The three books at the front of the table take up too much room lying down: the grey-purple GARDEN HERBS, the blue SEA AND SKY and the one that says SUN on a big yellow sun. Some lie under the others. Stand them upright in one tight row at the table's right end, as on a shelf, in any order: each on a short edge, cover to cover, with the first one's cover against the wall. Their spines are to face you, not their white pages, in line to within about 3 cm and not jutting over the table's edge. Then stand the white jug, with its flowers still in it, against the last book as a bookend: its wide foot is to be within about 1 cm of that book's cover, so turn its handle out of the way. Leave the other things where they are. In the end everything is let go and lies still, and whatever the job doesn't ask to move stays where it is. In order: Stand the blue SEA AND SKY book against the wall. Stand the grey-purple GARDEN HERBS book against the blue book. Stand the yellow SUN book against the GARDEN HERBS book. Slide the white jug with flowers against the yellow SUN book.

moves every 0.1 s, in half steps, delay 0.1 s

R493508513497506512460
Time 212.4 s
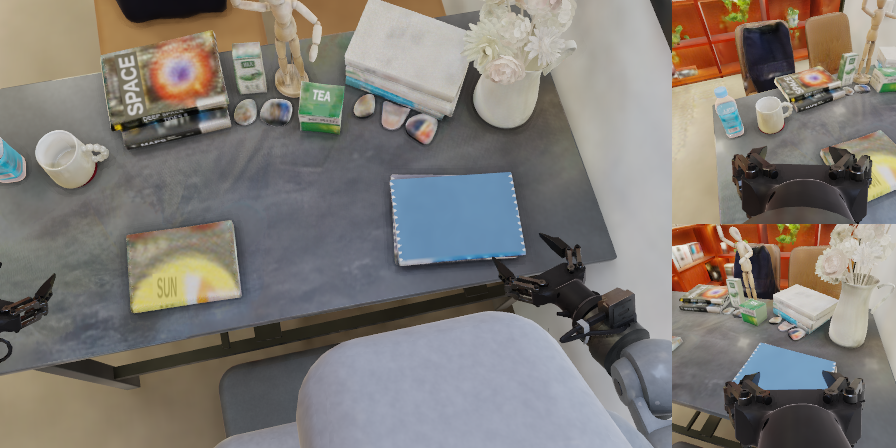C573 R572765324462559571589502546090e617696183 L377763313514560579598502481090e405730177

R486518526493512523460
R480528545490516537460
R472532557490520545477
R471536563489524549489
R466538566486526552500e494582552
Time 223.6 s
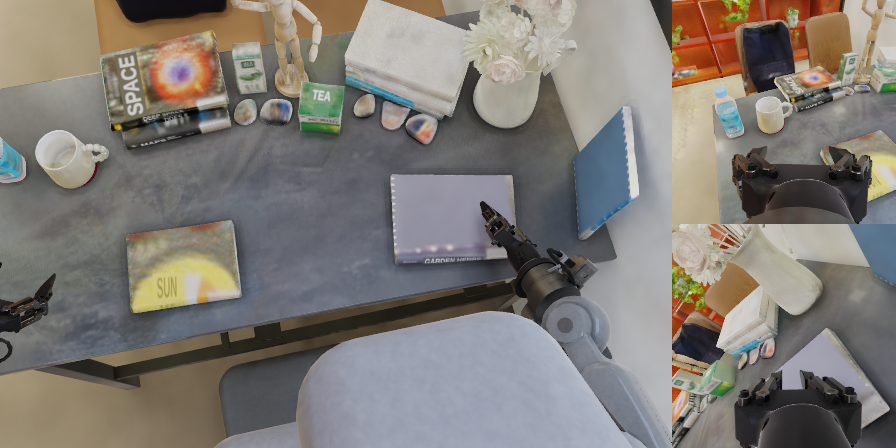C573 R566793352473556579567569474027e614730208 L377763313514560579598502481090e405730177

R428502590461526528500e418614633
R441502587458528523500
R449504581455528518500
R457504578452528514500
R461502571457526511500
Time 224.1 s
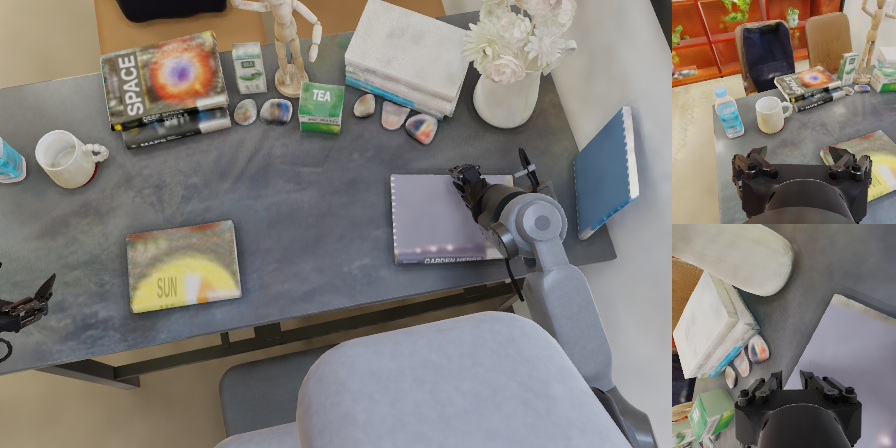C573 R553800369478581554541558430027e597753242 L377763313514560579598502481090e405730177

R464500568461524509500
R470502549472516508500
R477498540480510506500
R488500518489506504500
R491496510e505494515
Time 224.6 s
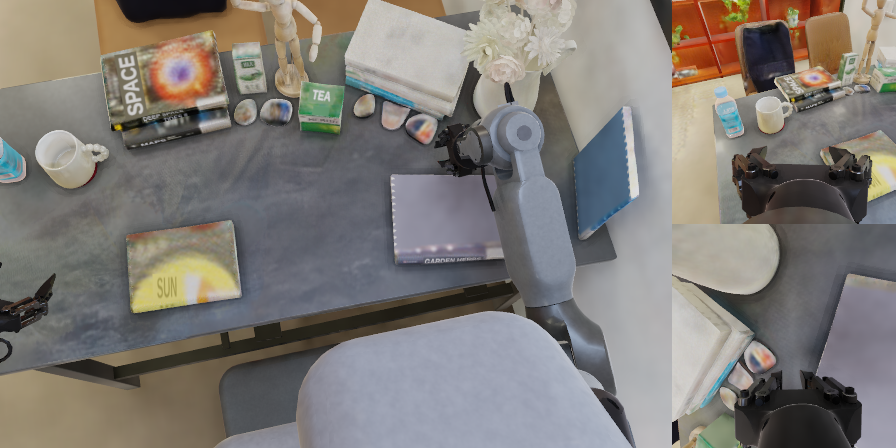C573 R548801380480592532525537410027e584754271 L377763313514560579598502481090e405730177

R496500501e509496504
hold
hold
hold
hold
R497516512498500500520 L505514503497510503500
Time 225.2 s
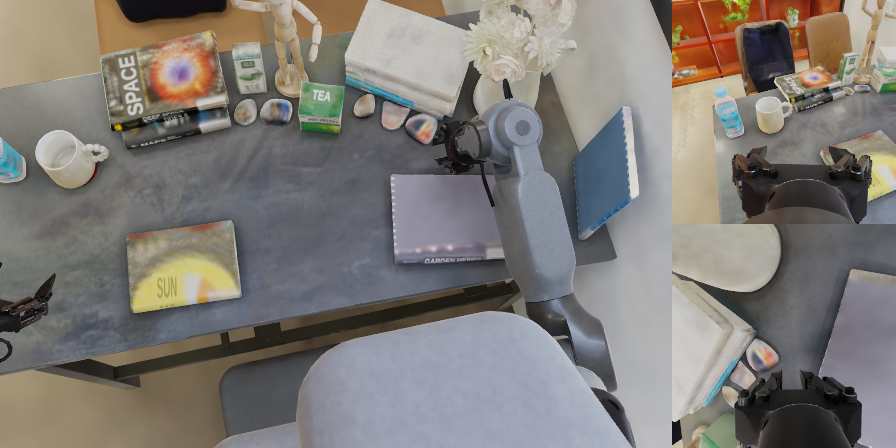C573 R547801380479593532524536410027e585754273 L377763313514560579598502481090e404729178

R496534519494500499520 L511528507495520505500
R495542513494498499513 L511536507492526506500
R493542505 L511540507492526506500e446458520
R500526475 L510544509492528506500e442454528
R506512448 L513548507490532508500
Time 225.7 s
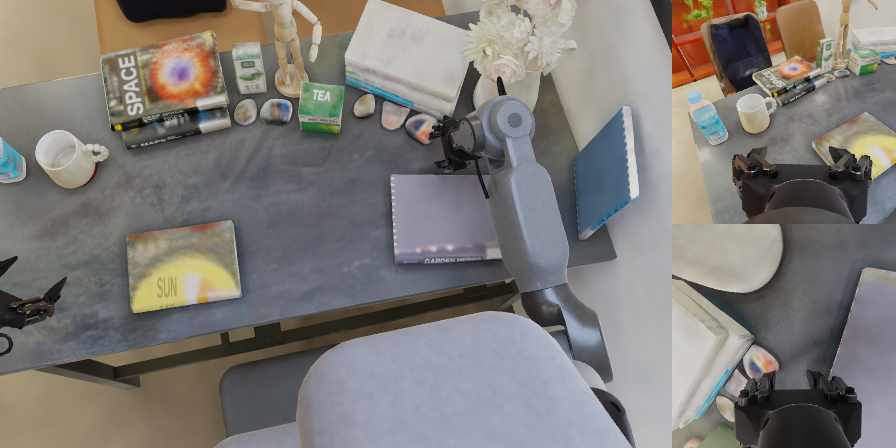C573 R547809383480593530525534409046e584753275 L381770315526565572592506461090e395723182

R511504435496500499500 L513548507488532508500
R516502430 L512548509490532508500
R518506422494500499500 L512548509490532508500
R519510418492500498500 L510548509490532508500
R519512416492500498500 L510546510491532510500
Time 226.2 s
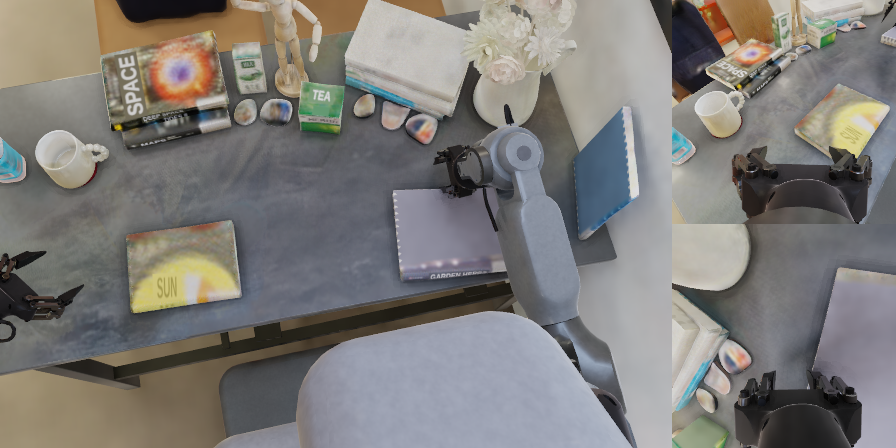C573 R549808369480594529525534409046e588755263 L385782317541572555575507434090e383715194

R519512416492500498500e550488444 L512548511491530510500
R517512428492500498500e555482455 L514544511490532508500
R518512440495498497500 L513544513490532506500
R511482461502498498500 L511544515492530506500
R508454473510498502500e551476467 L513544513492532508500
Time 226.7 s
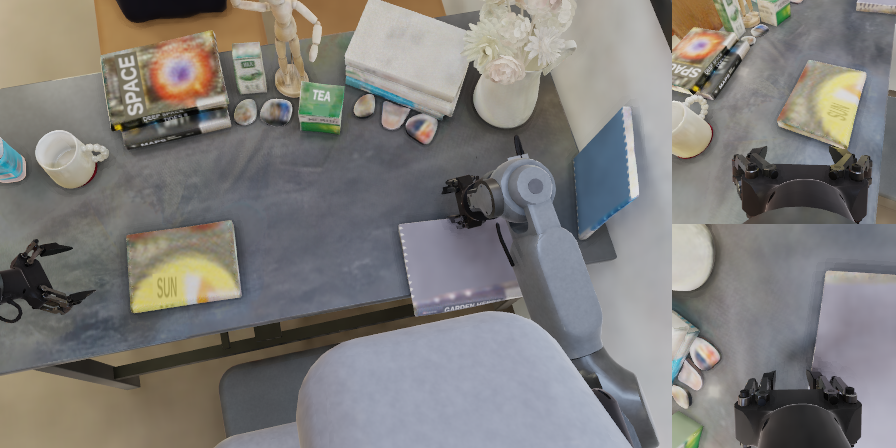C573 R552808355481594527525531408046e598752250 L389794319549580535551506414090e381718211

R519456461529490509500e577456397 L513542513492532508500
R540474443545480510500 L513540515492530506500e500504572
R548500406544478512500 L509536512492524506500e497492559
R550508397544480512500 L506528508492520506500
R554516389544482514500 L507526506495520505500
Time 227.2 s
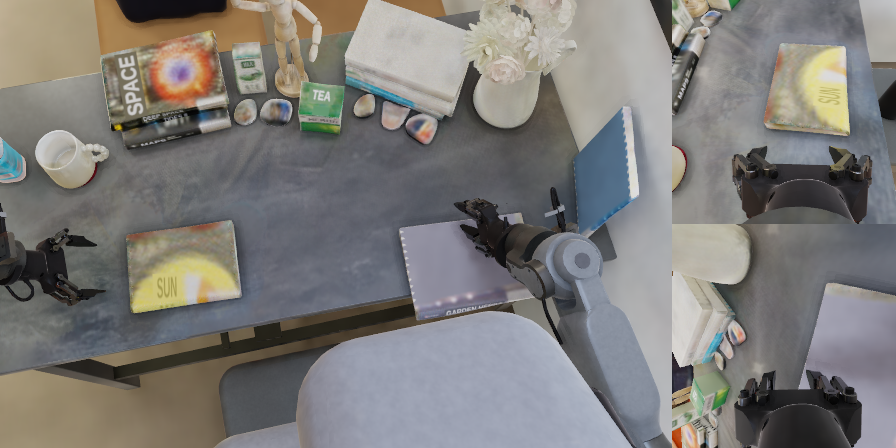C573 R557797346465576555532565431046e610740219 L392804322550585516526502404090e382721228

R553518387543482516500 L507526506495518503500
R559522378545488519500 L503516505497510503500e494486525
R561524368546490523500e510402422 L499504504e486474509
R560526346544496531500e519416451 L495500497
R562530321545498537500e518444473
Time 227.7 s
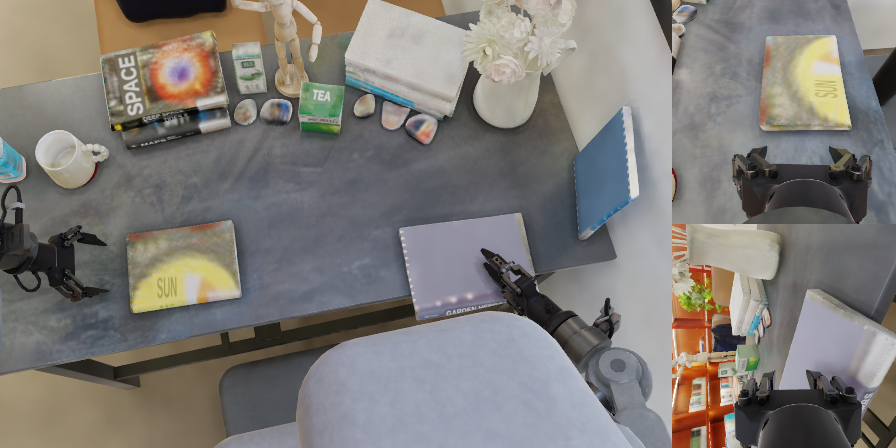C573 R567796325447540575526592470046e608722189 L394808323549587508516500401090e382720235

R550554337542500538500e503506507
R538578359541502538500 Le489480504
R518584412528502529500e483584558 Le487476505
R502580464516502518500e481584563 L495500497
R479546520505500505500
